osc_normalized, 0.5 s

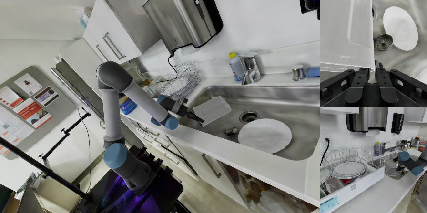R 484 -61 138, 23 -59 -77, -41 -78 47, 9. Camera 61 -732 751, 33 84 -43, 66 -53 -54

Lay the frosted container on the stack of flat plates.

[-0.068, 0.139, 0.806, -0.003, 0.005, 0.029, 0.99]
